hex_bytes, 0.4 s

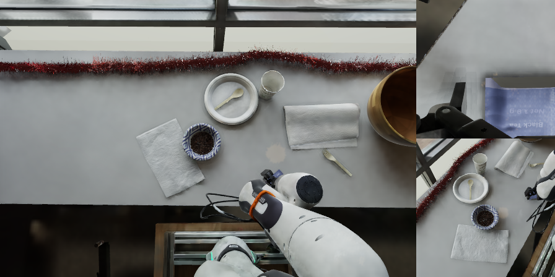R 252 935 -13, 0 100 0, -62 1 78, 88. Camera 940, 0 98 19, 100 0 0

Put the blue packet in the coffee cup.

7F67FE7F9800800800000
